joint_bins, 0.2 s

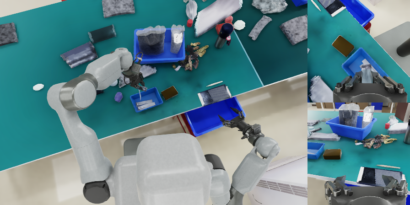R joints 84 -73 -86 117 5 -30 -80, 304 -437 196, 75 35 -56, 42 -91 -1, 89. L joints 112 85 -53 -83 -76 -10 52, 476 30 253, -15 -30 -94, -89 45 0, 23. Camera 55 -4 1326, 29 -2 -96, -9 -100 -1

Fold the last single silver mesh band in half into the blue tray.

128 128 128 128 128 128 128 255 134 126 119 131 100 156 116 46
